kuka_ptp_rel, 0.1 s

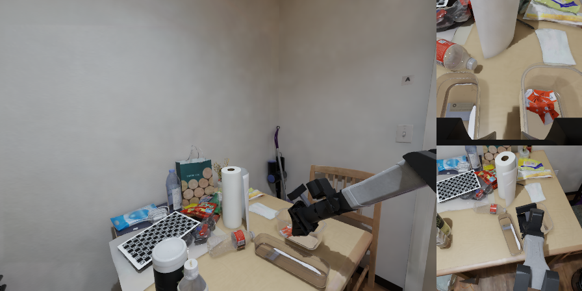R joints -21 114 71 1 -16 -20, 480 -151 83, 78 0 -63, 6 -99 9, 34. Camera 164 455 525, 79 -60 -14, -61 -79 -4

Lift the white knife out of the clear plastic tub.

PTP_REL {A1 -0.34, A2 0.20, A3 -0.16, A4 0.64, A5 -0.51, A6 0.05}
GRIP(33.7)
